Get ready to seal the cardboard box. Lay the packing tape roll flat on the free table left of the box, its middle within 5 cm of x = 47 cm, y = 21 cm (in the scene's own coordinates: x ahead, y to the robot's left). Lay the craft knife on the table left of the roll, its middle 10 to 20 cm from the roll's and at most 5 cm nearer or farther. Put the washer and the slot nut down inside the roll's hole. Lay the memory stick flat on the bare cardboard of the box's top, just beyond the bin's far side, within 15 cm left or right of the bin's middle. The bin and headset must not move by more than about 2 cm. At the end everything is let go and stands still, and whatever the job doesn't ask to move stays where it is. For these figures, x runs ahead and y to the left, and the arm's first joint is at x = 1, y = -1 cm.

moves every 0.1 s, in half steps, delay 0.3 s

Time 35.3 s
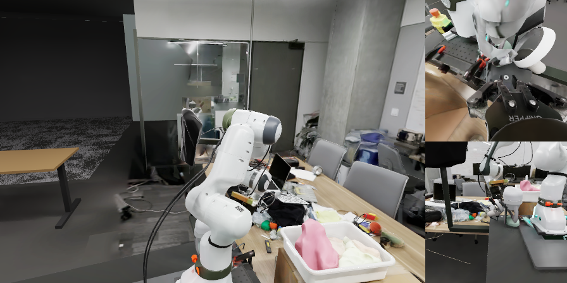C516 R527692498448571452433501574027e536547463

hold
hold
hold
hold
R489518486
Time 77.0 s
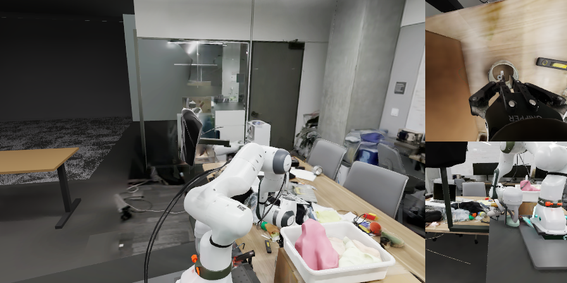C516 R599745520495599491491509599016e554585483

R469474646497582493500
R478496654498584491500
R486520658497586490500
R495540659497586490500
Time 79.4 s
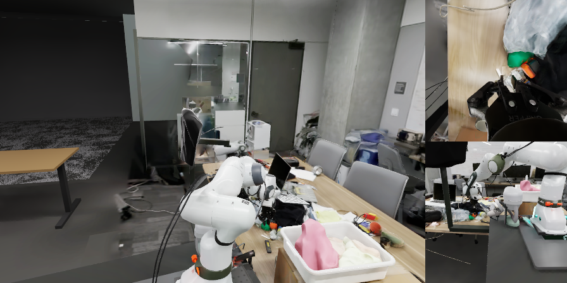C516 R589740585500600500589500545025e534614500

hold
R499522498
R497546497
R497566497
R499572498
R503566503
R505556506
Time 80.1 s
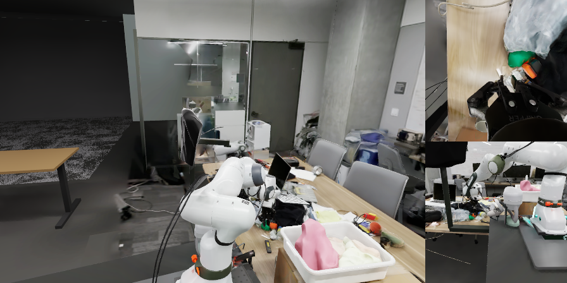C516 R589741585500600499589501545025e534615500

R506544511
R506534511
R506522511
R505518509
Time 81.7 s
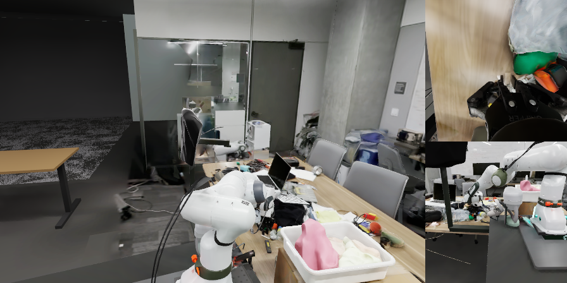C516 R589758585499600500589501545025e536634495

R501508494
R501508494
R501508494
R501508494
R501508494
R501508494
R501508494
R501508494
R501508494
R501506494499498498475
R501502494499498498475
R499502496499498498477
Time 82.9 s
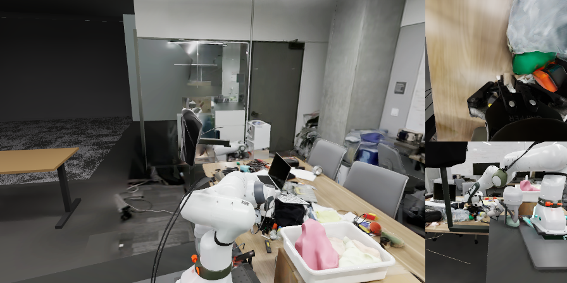C516 R589758585499600500589501545025e537635495

R498502494499498498486
R499502496499498498486
R499502496500500500486
R499502496
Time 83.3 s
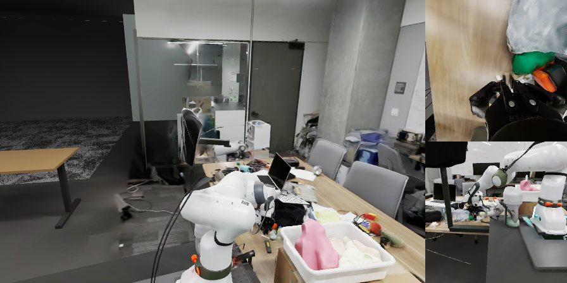C516 R589758585499600500589501545013e537634495

R499502496
R499502496
R499502496
R499502496
R499502496
R499502496
R499502496
R499502496
R499502496
R499502496
R495482494
R494460492
R491418492500492500490
R488376492499484498490
R502334483497474500490
R513310469497466500490
R543312442497462503490
R566324416497460503490
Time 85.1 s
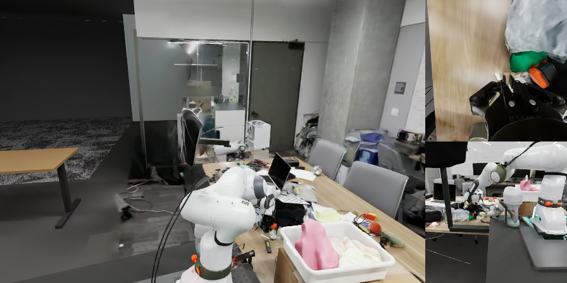C516 R590752585500600501588499548013e536626497

R583342399495460504490
R591354390495460504490
R591360393497460505490
R590360398497460505490
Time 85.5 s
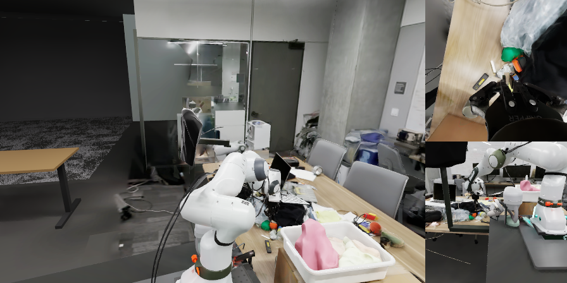C516 R599728583501600501578498563013e538605498

R587360404498460504490
R586358409498460504490
R585362408498460504490
R585364408498460504490
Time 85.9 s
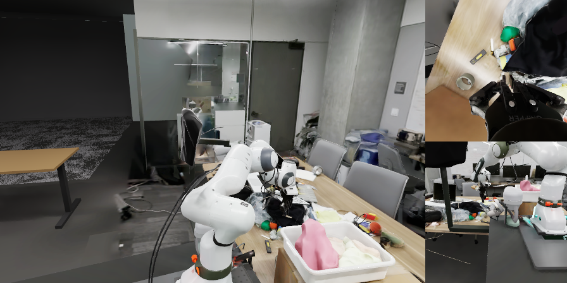C516 R615713571501600500566499575013e544592493

R587370404498460504490
R589374400500460503490
R589382394501458504490
R588388390501458504490
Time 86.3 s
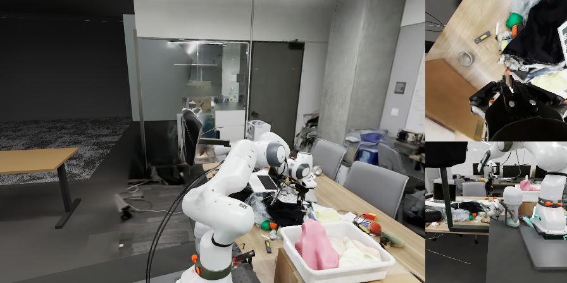C516 R632696560501600500551500586013e550583485

R586400381501458504490
R584408378500458503490
R577422370500458503490
R572432364503458503490
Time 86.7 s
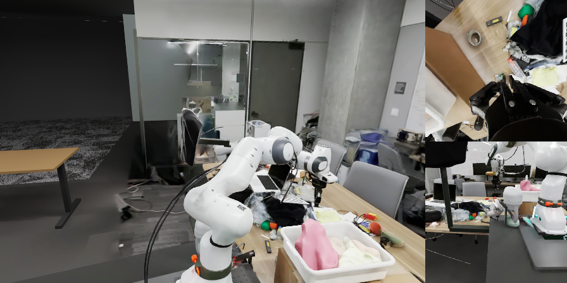C516 R650679542501600499531500595013e556576476

R566444359503458503490
R561452353503460503490
R551468348503464503490
R542480345503468503490
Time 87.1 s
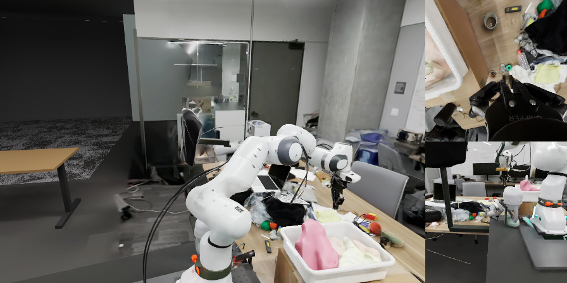C516 R664671521501600499512501599013e561572467

R527502346503474503490
R518518351501480502490
R507524376503486500490
R502526398504490499490e502470452
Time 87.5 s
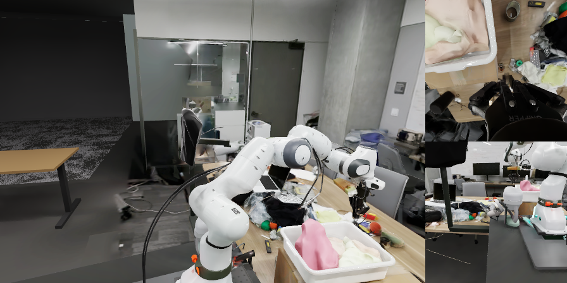C516 R676670497500600499497501600013e566571458

R498518427505492496490e497472461
R494510445505494496490
R493496469503494495490
R491484486503494495490
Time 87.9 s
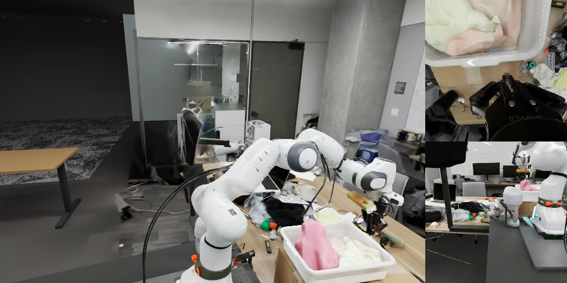C516 R680676476498600498492502600013e570571452

R490478498502494496490
R490474500502496496490
R490474498
R492474496
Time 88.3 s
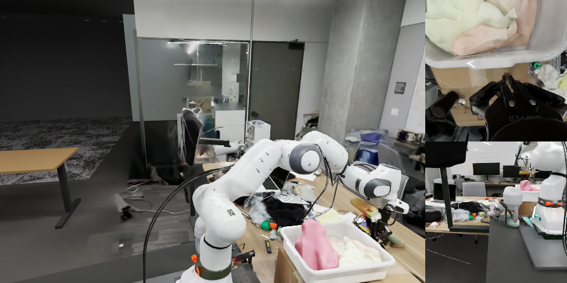C516 R680680471498600499491501600013e571571449

R489478493
R488486494
R489496496
R492504499
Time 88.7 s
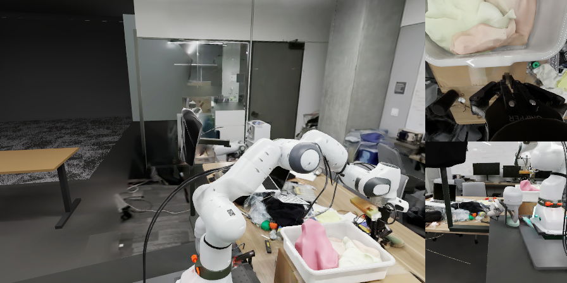C516 R680678472499600499490501599013e570570449

R497508500
R501508502
R504504502
R506500501
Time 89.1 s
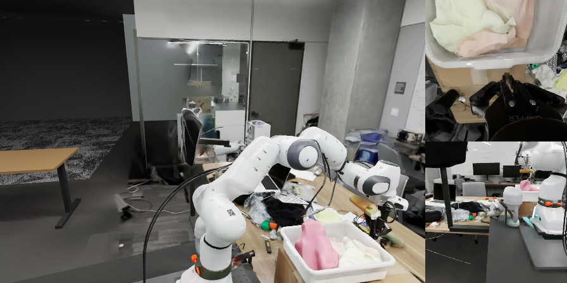C516 R679676471499600500489500599013e569567448

R507500499
R507500499
R507500499
R507500499
R507500499
R507500499
R506500501
R506502501
R503504500
R503504500
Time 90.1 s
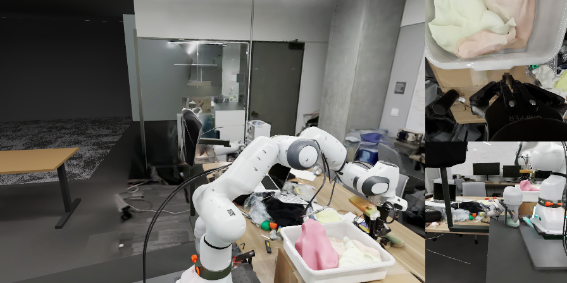C516 R678676471500600500489500599013e569567448

R500504500
hold
hold
hold
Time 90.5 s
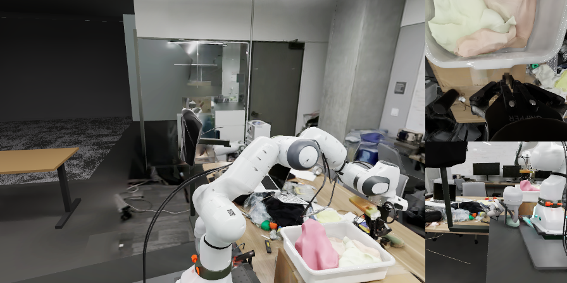C516 R679677471500600500489500599013e569567448

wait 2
R500522503
R501542502
R503546503
R507550505
R511546507
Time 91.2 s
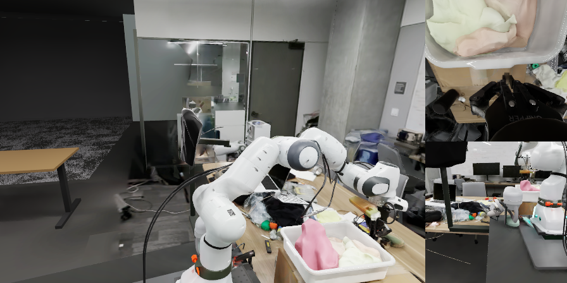C516 R679678471499600499489501599013e569568448

R511538507
R511528507
R509524508
R509520508505500496490
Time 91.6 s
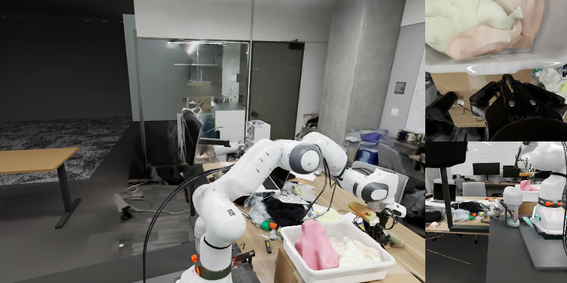C516 R678685471498600498489502599013e571572449

R509520508506500498490
R508516509506500498490
R508516509506500498490
R508518509506502498490
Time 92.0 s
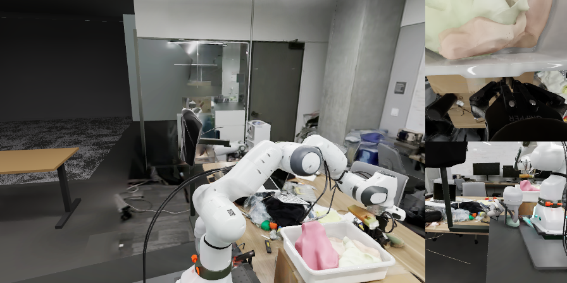C516 R679688470498600497488503599013e572574450

R508514509506502498490
R508510509506502498490
R508506509507502497490
R508504509507502497490
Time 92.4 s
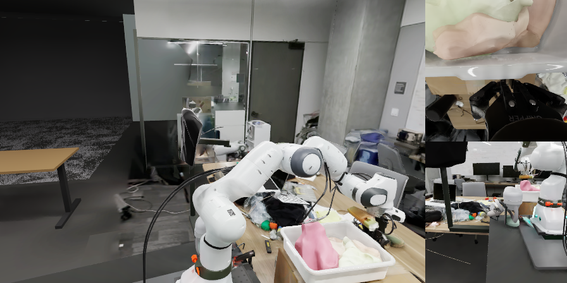C516 R679690470498600497488503599013e573575450

R505504509507502497514
R503504507506502498514
R501504507507502499514
R499504506506500501514
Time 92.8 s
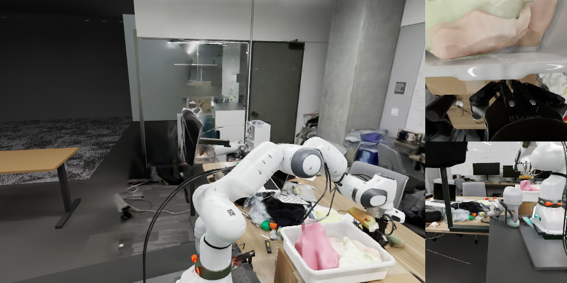C516 R679691470498600497488503599013e573575450

R498502501503500500505
hold
hold
hold
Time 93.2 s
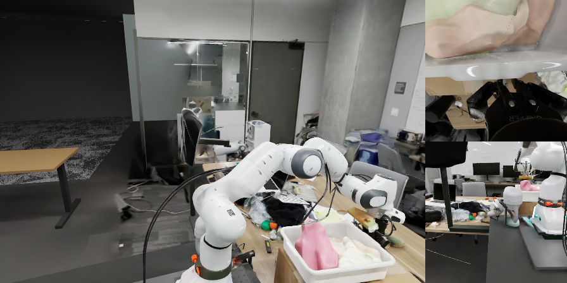C516 R680692472499600499489501599028e573576450

hold
R497472500500498500507
R497444500500498500507
R496406498500500500515
R493374498500500500509
R479350494498500504508
